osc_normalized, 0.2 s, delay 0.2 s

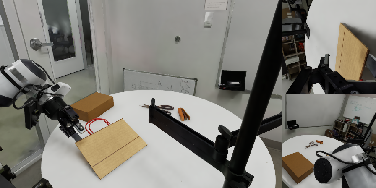R 426 43 86, -6 -86 -51, 9 51 -86, 67. Camera 108 -379 473, 79 45 -42, 49 -87 0

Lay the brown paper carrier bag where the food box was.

[0.001, -0.003, 0.009, 0.020, -0.002, -0.001, -0.98]
